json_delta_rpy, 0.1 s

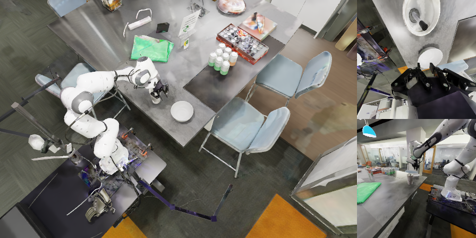R 476 -34 201, 5 -39 -92, 95 -27 16, 38. Camera -120 -679 1578, 35 29 -89, 65 -76 0

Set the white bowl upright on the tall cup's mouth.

{"arm": {"position": {"x": -2.2, "y": -17.0, "z": -17.7}, "rotation": {"roll": 3.6, "pitch": -2.4, "yaw": -2.3}}}
